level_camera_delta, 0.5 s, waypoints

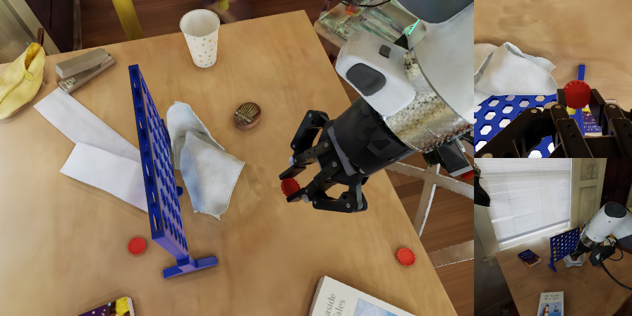R 74 398 152, -49 87 -10, 26 4 -97, 31. Camera 587, -1 90 44, 100 1 0

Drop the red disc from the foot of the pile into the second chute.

R397422487477499572469
